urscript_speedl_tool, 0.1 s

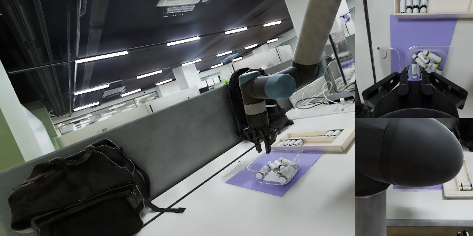R 256 280 745, -10 98 15, 58 18 -79, 28. Camera 381, -2 5 100, 93 37 0

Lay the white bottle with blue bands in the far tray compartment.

speedl(in_tool([-0.039, 0.006, -0.013, 0.09, 0.00, 0.00]), a=5)
rq_move(171)
